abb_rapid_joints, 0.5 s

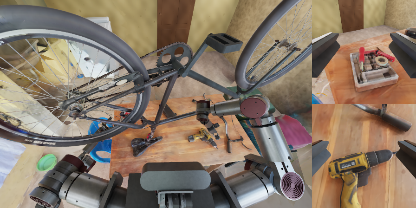R joints 32 91 -55 -84 119 75 153, 370 -416 165, 17 -56 -81, -97 -23 -5, 83. L joints 104 76 -82 -103 17 4 -31, 493 374 153, 90 -41 -15, -41 -91 0, 66. Camera -60 46 1019, 64 -1 -77, -1 -100 1
T_ROB_R: MoveAbsJ [32.2,91.2,-54.6,-83.9,119.0,75.4,153.2], vmax, fine, tool0;
T_ROB_R: g_MoveTo 82.6;
T_ROB_L: MoveAbsJ [104.4,76.5,-81.7,-103.2,16.6,3.7,-31.3], vmax, fine, tool0;
T_ROB_L: g_MoveTo 65.5;

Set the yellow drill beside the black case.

T_ROB_R: MoveAbsJ [21.3,101.1,-52.0,-81.5,121.2,69.0,165.6], vmax, fine, tool0;
T_ROB_L: g_MoveTo 66.2;
